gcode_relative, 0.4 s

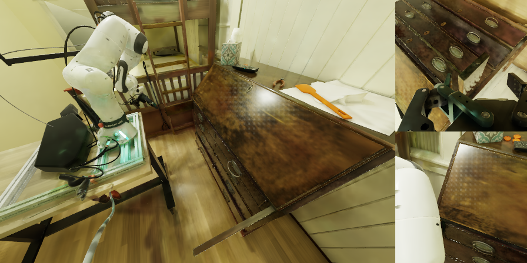R 234 327 -20, 59 -59 -55, 4 70 -71, 88. Camera 231 -669 517, 25 67 -70, 90 -42 -8

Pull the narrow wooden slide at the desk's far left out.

G91 G1 X0.5 Y0.4 Z0.5 A0.0 B0.0 C0.0 S87.9
